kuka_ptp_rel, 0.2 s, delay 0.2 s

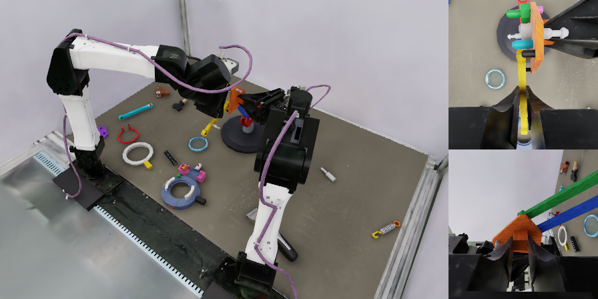R joints 18 109 60 50 -57 89, 379 -12 228, 25 97 0, 1 0 -100, 21. L joints -55 98 89 -49 -38 -42, 304 25 210, 74 0 -67, -1 -100 -1, 10. Camera -230 -399 776, 54 42 -73, 60 -80 -1

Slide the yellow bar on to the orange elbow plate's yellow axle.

R: GRIP(0.6)
L: PTP_REL {A1 -0.11, A2 -0.13, A3 -0.20, A4 0.62, A5 0.43, A6 0.14}
L: GRIP(0.0)
